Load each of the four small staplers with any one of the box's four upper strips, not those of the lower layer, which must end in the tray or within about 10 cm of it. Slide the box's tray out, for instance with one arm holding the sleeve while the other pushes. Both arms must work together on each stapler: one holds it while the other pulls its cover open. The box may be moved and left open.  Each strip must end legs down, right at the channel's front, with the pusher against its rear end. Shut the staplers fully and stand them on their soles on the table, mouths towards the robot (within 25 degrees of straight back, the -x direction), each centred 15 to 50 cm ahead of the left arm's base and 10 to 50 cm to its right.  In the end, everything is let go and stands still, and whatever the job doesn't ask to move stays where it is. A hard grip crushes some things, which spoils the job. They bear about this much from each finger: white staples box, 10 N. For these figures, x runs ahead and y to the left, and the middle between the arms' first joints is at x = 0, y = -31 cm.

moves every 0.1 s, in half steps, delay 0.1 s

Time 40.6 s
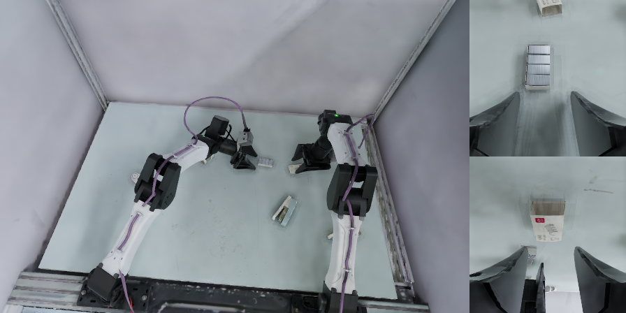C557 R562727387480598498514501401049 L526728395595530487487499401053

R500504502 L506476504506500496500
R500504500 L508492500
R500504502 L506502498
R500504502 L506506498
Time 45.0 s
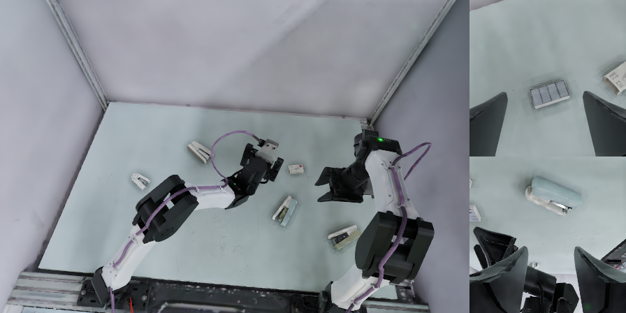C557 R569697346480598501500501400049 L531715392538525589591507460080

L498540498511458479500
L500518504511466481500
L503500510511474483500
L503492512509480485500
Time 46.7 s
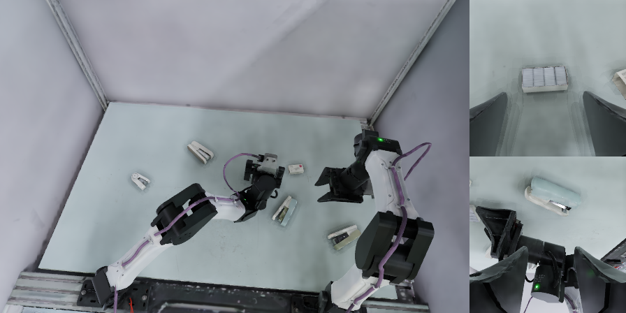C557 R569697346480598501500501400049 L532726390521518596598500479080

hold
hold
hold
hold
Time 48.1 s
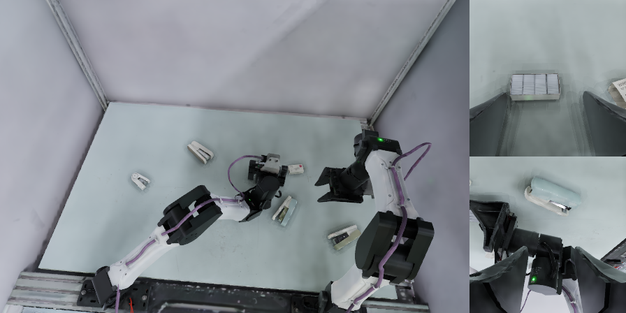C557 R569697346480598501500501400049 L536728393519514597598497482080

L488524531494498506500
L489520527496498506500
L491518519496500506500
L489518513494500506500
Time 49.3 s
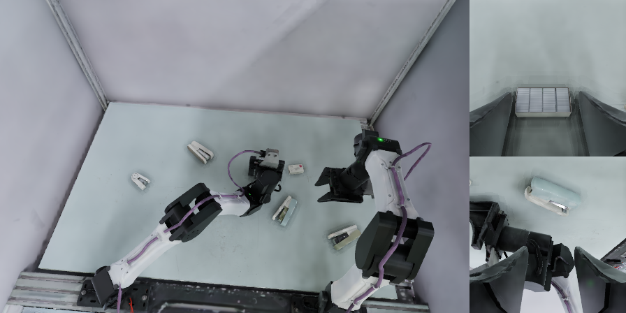C557 R569697346480598501500501400049 L534729399516515598599498484069

L500510496498502502495
L502510496498502502495
L502510496
L502510494
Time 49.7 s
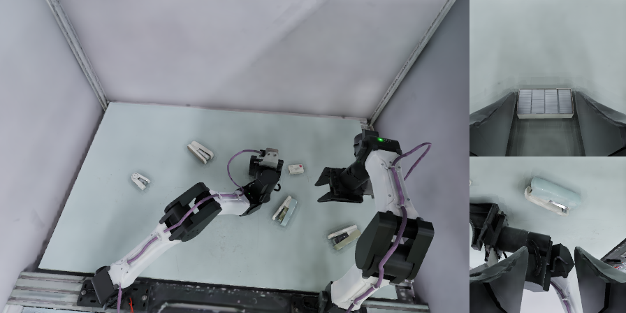C557 R569697346480598501500501400049 L534729399516516597599499484062

L502508494
L502510494
L502510494
L502508494
L502508494
L502508496
L502508496
L502508494
L502508496498502502495
L500508496498502502495
L500508498498500502495
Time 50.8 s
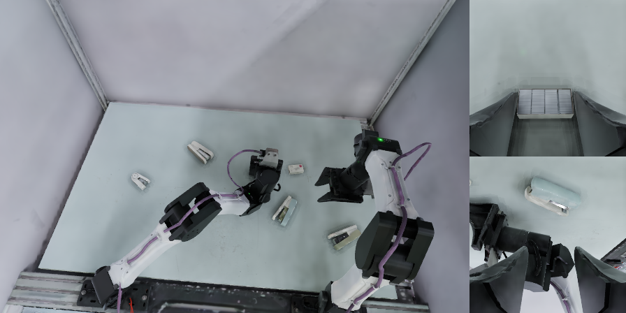C557 R569697346480598501500501400049 L534729399516516597599498484059

L498508498
L498508498
L498508498
L498508498
L498508498
L496508500
L496508500
L496508498
L498506498498500502495
L498506498498500502495
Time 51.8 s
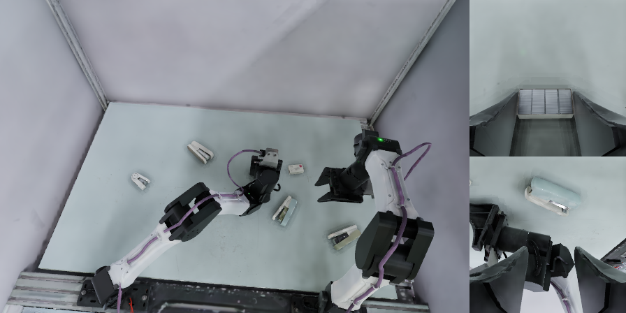C557 R569697346480598501500501400049 L534729399516516597599498484056

L498506500498500502495
L498504500498500500508
L498504498
L498500498
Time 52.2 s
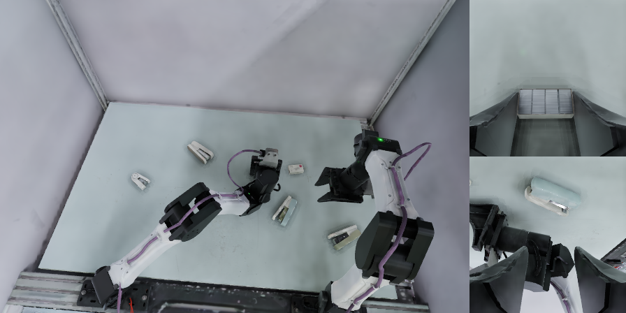C557 R569697346480598501500501400049 L534729399516516597599498484055

L500494496498500502500
L500486498
L500478498
L498478500
L498478500
L498478500
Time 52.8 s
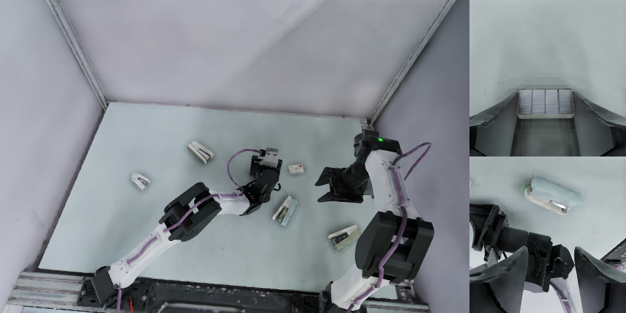C557 R569697346480598501500501400049 L534729399516517597599498484055

L498478500
L498478502
L498478502
L498478504
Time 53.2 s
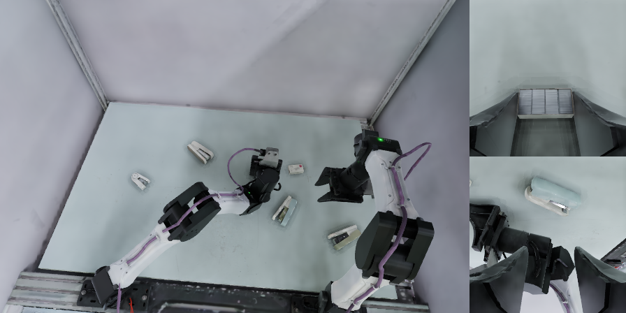C557 R569697346480598501500501400049 L534729399516519597599499483055

L500480504506498498500
L500480504506498496500
L500480504506498496500
L500480504506500496500
L502480504506500496500
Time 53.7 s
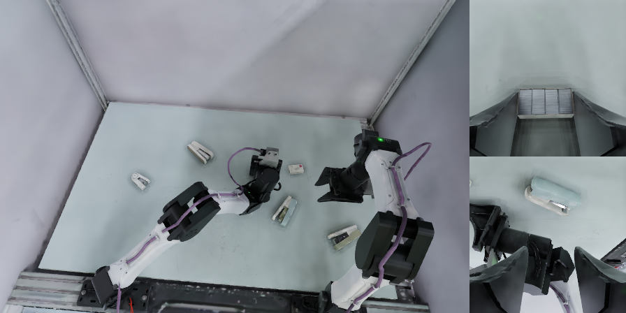C557 R569697346480598501500501400049 L533730398516519597599500483055

L502480504506500496500
L504482504504500496500
L504482506504500496500
L504482504504500494500
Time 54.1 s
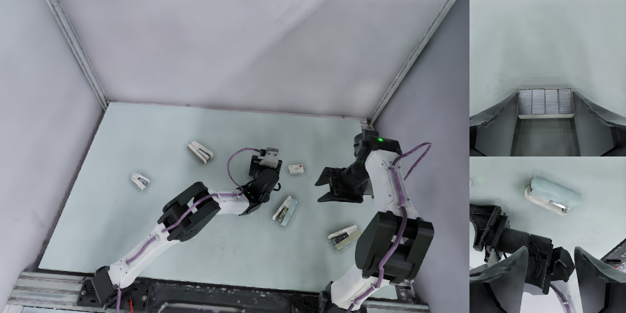C557 R569697346480598501500501400049 L533729398517519597599501483055

L506482504504500494500
L500478500500498496500
L496472496496498498500
L477464483486494501500
L462456470476490501500
L446458457468486500500
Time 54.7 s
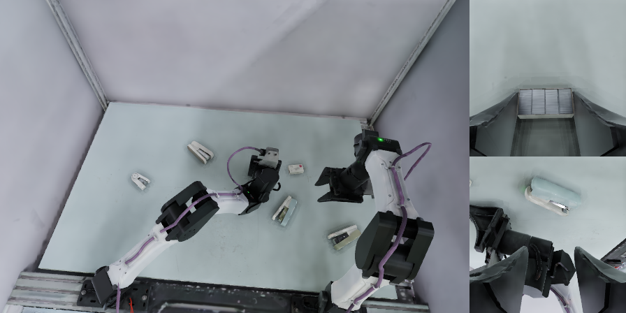C557 R569697346480598501500501400049 L531729397515523596598504483055

L435462449466482496500
L433478452468482496500
L429496446464482498500
L427508442462482498500
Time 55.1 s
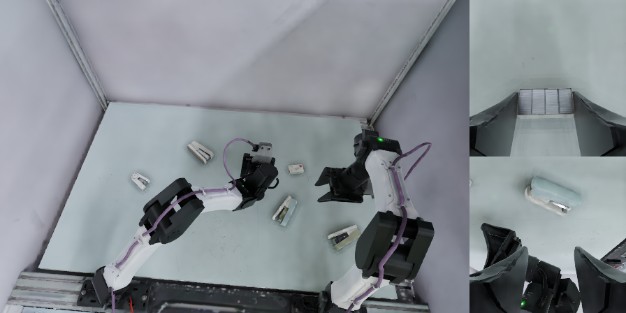C557 R569697346480598501500501400049 L523722390510538592599503488055

L421510438460482498500
L419504438460482496500
L417496440462480494500
L421496446464480494500
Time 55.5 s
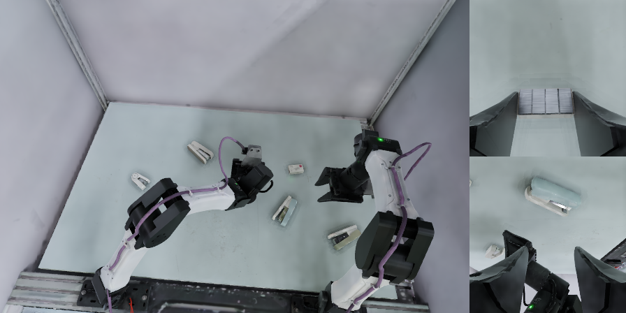C557 R569697346480598501500501400049 L512723380504554584600504493055

L417498446462480494500
L417502442460480494500
L421504444462482496500
L421506442462480494500
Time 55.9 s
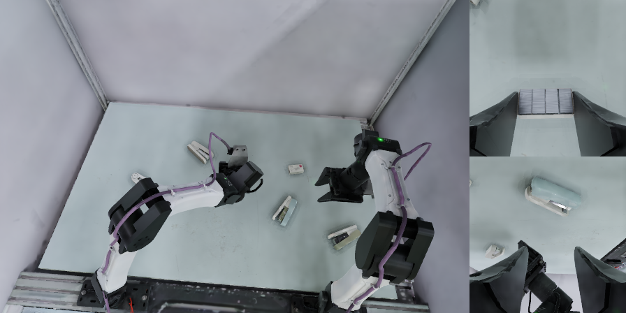C557 R569697346480598501500501400049 L501722371499567574600502499055

L421506440460480492500
L429508446464482492500
L427512446464482492500
L427516446463482490500
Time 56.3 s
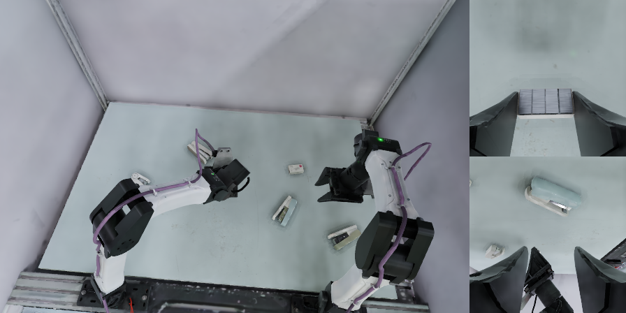C557 R569697346480598501500501400049 L490722363497579561600501505055

L437518451468484492500
L433526454468482492500
L434532455467482490500
L444530463474484491500
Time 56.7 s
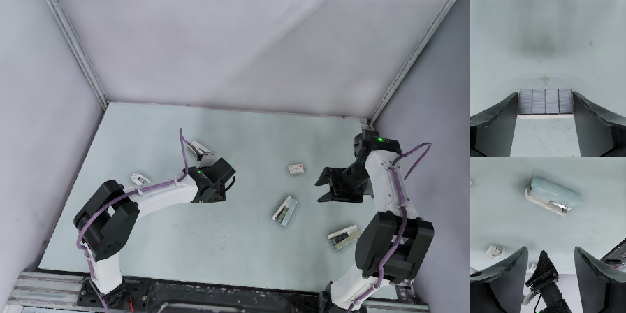C557 R569697346480598501500501400049 L481725356496587549599499510055

L444530461472486494500
L452526459474490495500
L462522462462494494500
L468518468452496495500
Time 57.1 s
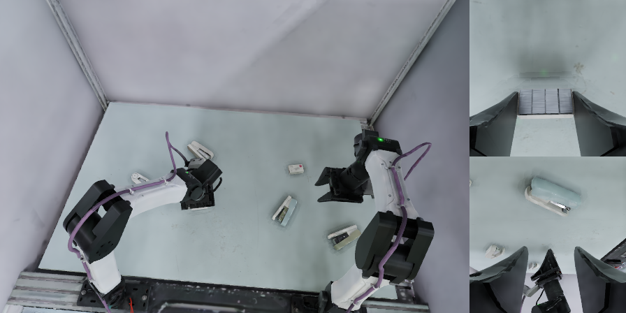C557 R569697346480598501500501400049 L472729350496593537599498515055

L483512481444496493500
L493512488439498491500
L497520484433500492500
L493522474429502492500
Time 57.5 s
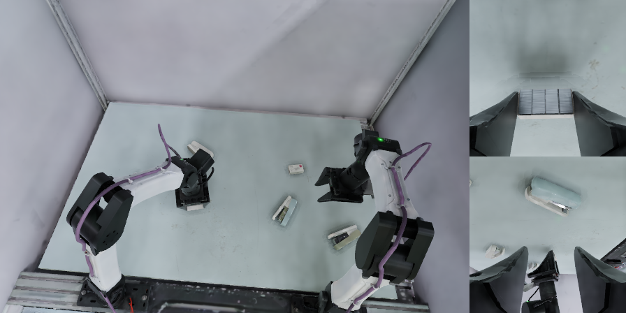C557 R569697346480598501500501400049 L470730350500599517598497517055

L491518474432500494500
L493514476436500493500
L493510478442498493500
L493506478444498493500
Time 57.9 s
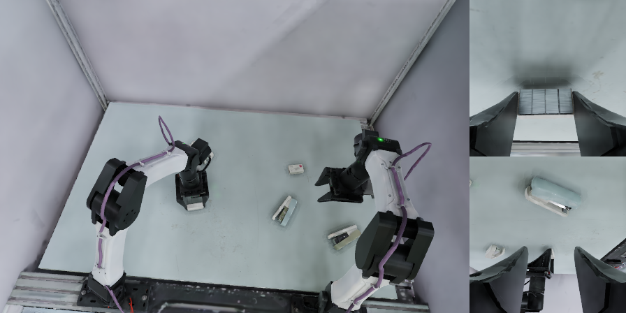C557 R569697346480598501500501400049 L470733351504600491598497517055

L491504480448498495500
L491502482450496495500
L493504484456496496500
L493506484460496498500
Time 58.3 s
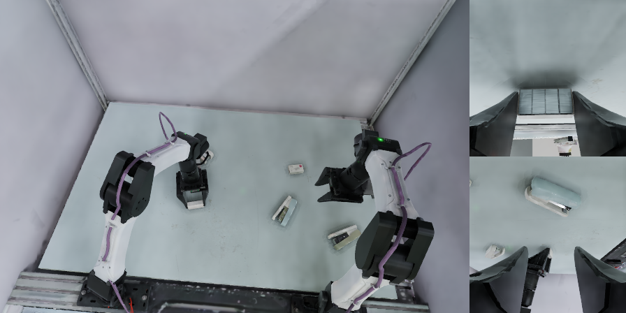C557 R569697346480598501500501400049 L470733352508596474598497517055

L495508488468496500500
L496512494476494499500
L496512494482494501500
L496512494484494501500
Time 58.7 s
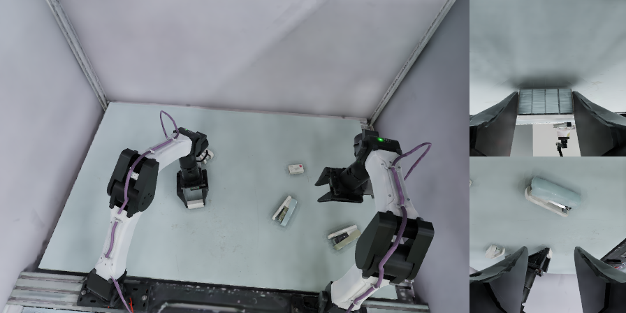C557 R569697346480598501500501400049 L470734352509594466598497518055

L496512494486494501500
L496512494486494501500
L496512494486494501500
L496512494486494501500
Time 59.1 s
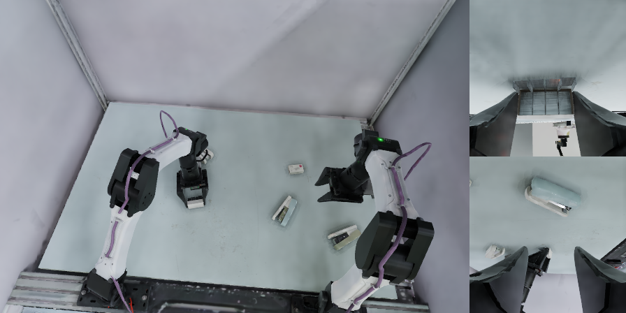C557 R569697346480598501500501400049 L470734352509593465598497518055

L496512500504494504500
L498510508525494509500
L498500506543494514500
L500484506555496517500
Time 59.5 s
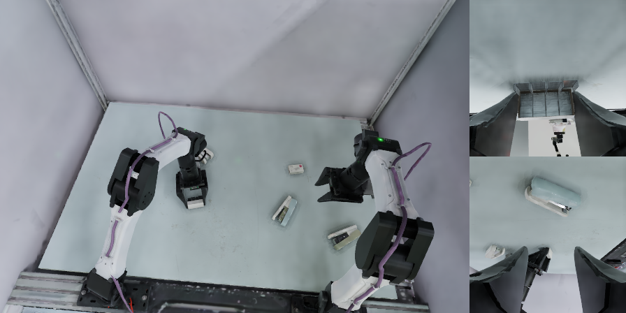C557 R569697346480598501500501400049 L469734351511593465598496521055

L502466498555500517500
L510450491549502511500
L510454499536500506500
L506466508526498505500
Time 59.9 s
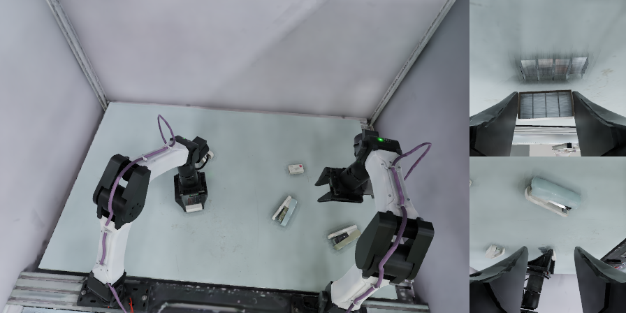C557 R569697346480598501500501400049 L469731348505598482598499519055

L503482512518496503500
L500492506512498503500
L500492504510498503500
L500490502510498503500
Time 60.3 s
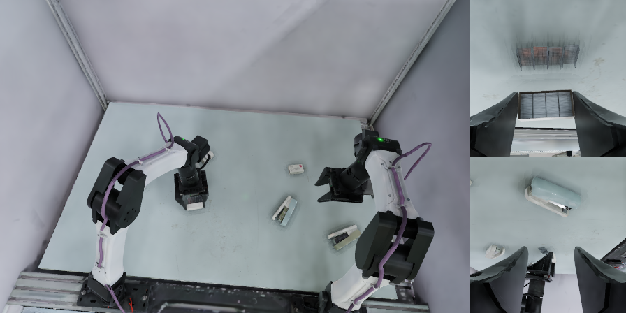C557 R569697346480598501500501400049 L469729349505599487598498519055

L502488502508498502500
L504486502508500500500
L504488504
L502496502
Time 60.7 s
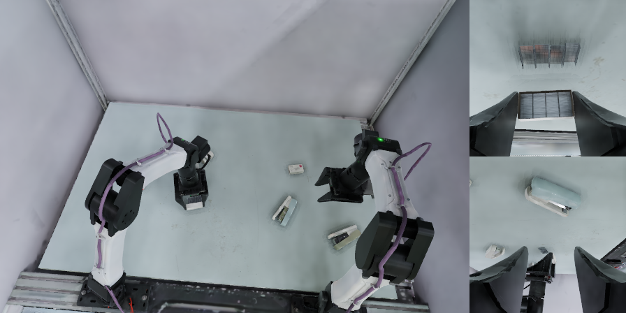C557 R569697346480598501500501400049 L469728349504600491598498520055

hold
L500504498
L500504498
L500504498
L500504498
L500504498
L500504498
L500504498
L500504498
L491494486496508502500
L483484475494516504500
L474476463494524502500
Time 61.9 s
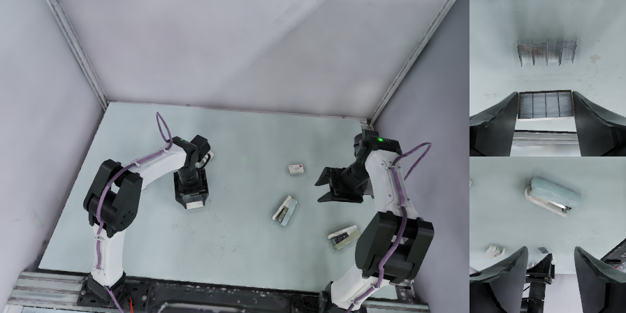C557 R569697346480598501500501400049 L469727349504600492598498519055

L467468454496532502500
L461470450500538498500
L461476450504544496500
L459502446504544496500
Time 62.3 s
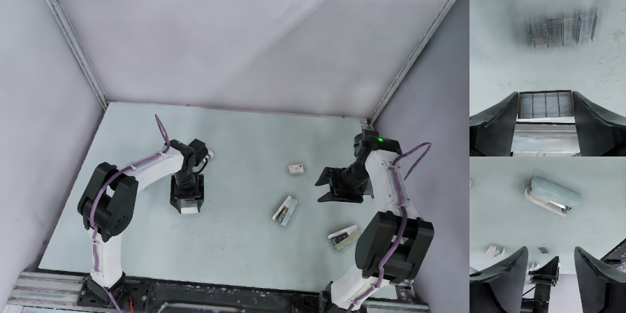C557 R569697346480598501500501400049 L465726343502599489600499507055

L463524450504542496500
L476524469504532496500
L485526483504522496500
L492522492506516496500
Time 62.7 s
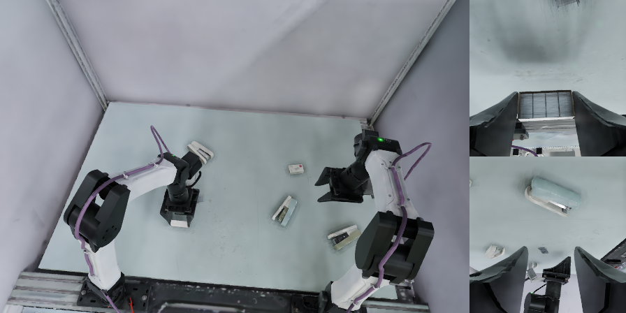C557 R569697346480598501500501400049 L459729333500599486600499490055

L492520492504512496500
L494514492502506498500
L498508500
L500506502504502498500
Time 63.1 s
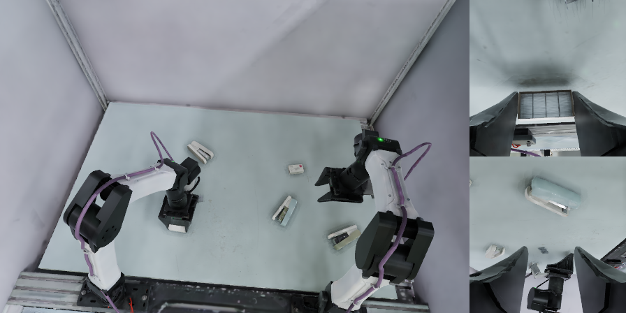C557 R569697346480598501500501400049 L457733331499599485599499486055

L498508500
L498504502502502500500
L500502502
hold
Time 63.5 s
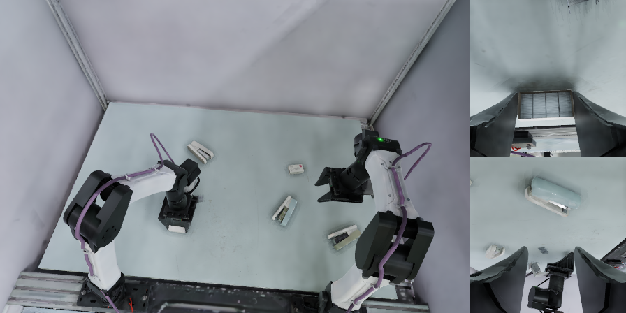C557 R569697346480598501500501400049 L457734330499599485599499486055

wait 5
L498502500500502500515
L498502500500500500515
L498500500500500500512
hold
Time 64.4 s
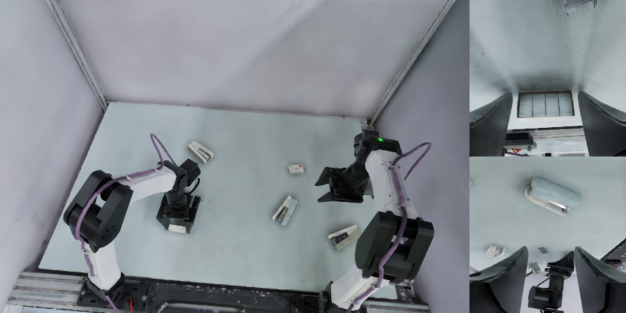C557 R569697346480598501500501400049 L457734331500599486599498486069

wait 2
L498484500
L498470498
L498470500
L500472502
L504478508
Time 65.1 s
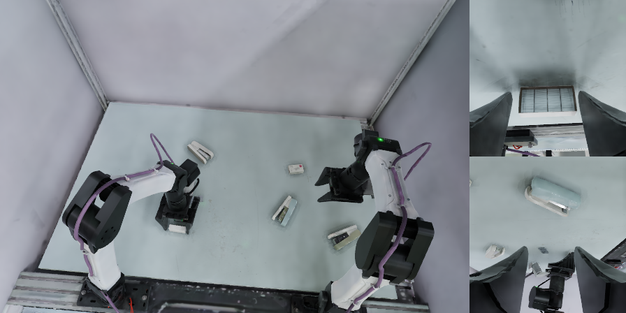C557 R569697346480598501500501400049 L456733329499599485599499486069

L504482508
L505482510
L507482510
L505484510
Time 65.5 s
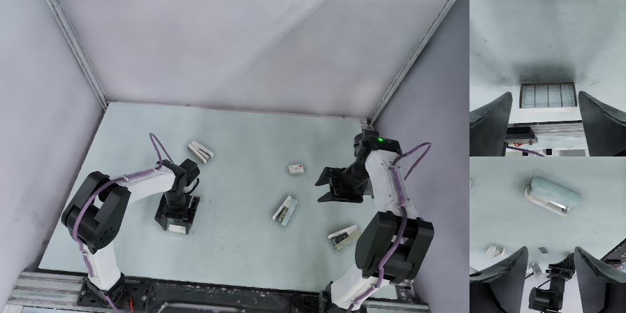C557 R569697346480598501500501400049 L456732329499599485599499486069

L504490506
L500496500
hold
hold
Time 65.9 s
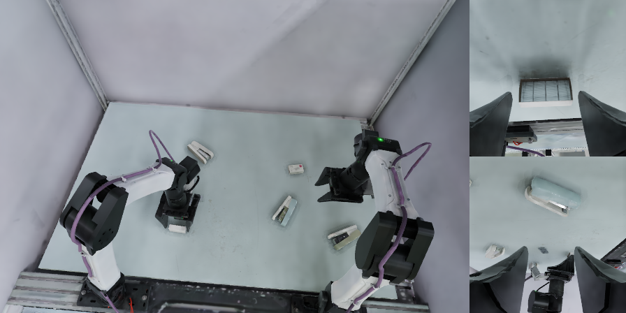C557 R569697346480598501500501400049 L457730330499599486599499486069

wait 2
R498504500504492498495 L498494496498500500500
R494510502506484496495 L496486492496500502500
R486516505506474494495 L500476492496502500500
R482522503506468492495 L504466496498504496500
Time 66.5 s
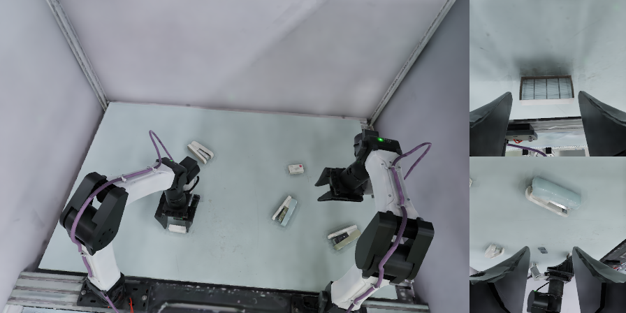C557 R569698346480598502502502400045 L457730330499599485599499486069

R472530502505458488495 L512456507503506480495
R470536502505454488495 L519450517506508468495
R466544500503448486495 L519452525512510455495
R464550500503446484495 L514456533515508449495
